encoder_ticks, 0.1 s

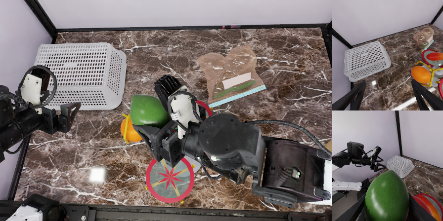R joints 79 93 101 -25 17 22, 175 64 409, 51 81 -29, 76 -59 -29, 63. L joints -15 51 63 -47 4 3, 269 313 291, 75 -28 -59, -35 -94 0, 93. Camera -6 -5 850, 41 8 -91, 4 -100 -7
2947,3105,3194,1760,2242,2297,63,1872,2631,2762,1510,2088,2081,93

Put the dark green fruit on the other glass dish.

3014,3095,3066,1796,2180,2251,47,1872,2631,2762,1510,2088,2081,94
